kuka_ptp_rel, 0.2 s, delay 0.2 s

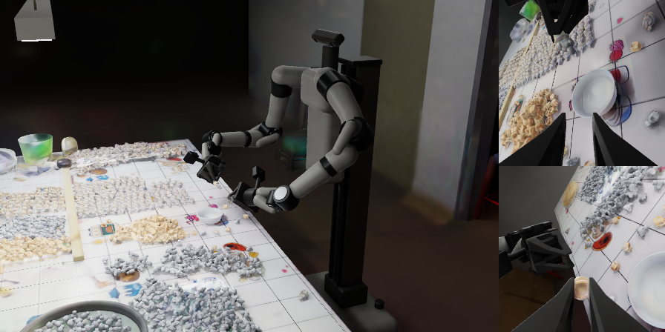R joints -1 23 -12 -110 53 60 -37, 440 35 136, 14 97 -19, 54 -23 -81, 12. L joints -27 65 -55 -92 -3 -45 -11, 408 156 114, 38 -86 -34, -76 -8 -65, 22. Camera 887 1715 825, -31 -89 -34, -95 33 0

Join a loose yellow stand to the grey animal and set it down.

R: PTP_REL {A1 -1.30, A2 4.10, A3 -0.33, A4 -0.42, A5 -1.76, A6 1.45, A7 -1.39}
R: GRIP(0.0)
L: PTP_REL {A1 -2.58, A2 0.32, A3 -1.83, A4 -2.47, A5 -3.48, A6 4.71, A7 -3.85}
L: GRIP(23.5)
